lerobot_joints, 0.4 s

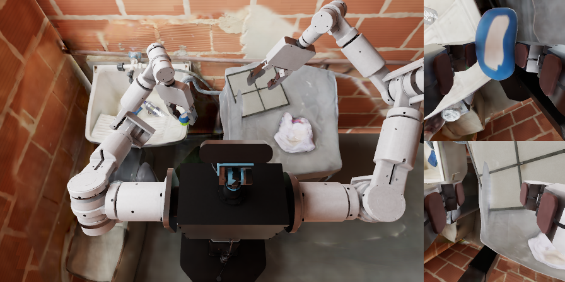R joints 16 69 12 -64 -71 -91 -136, 612 -169 194, 9 41 -91, 6 -91 -40, 101. L joints -147 -93 131 -98 -52 129 -44, 500 194 60, 1 -12 -99, -46 -88 10, 62. Camera -199 45 1152, 47 1 -88, 0 -100 -1
{"right_j1.pos": 16.0, "right_j2.pos": 69.1, "right_j3.pos": 12.0, "right_j4.pos": -63.6, "right_j5.pos": -71.0, "right_j6.pos": -91.0, "right_j7.pos": -136.2, "right_grip.pos": 100, "left_j1.pos": -146.6, "left_j2.pos": -92.7, "left_j3.pos": 131.2, "left_j4.pos": -97.6, "left_j5.pos": -52.2, "left_j6.pos": 128.7, "left_j7.pos": -43.7, "left_grip.pos": 60}

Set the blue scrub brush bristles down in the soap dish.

{"right_j1.pos": 16.0, "right_j2.pos": 69.1, "right_j3.pos": 12.0, "right_j4.pos": -63.6, "right_j5.pos": -71.0, "right_j6.pos": -91.0, "right_j7.pos": -136.2, "right_grip.pos": 100, "left_j1.pos": -145.0, "left_j2.pos": -88.5, "left_j3.pos": 127.5, "left_j4.pos": -101.6, "left_j5.pos": -51.1, "left_j6.pos": 134.1, "left_j7.pos": -59.3, "left_grip.pos": 60}
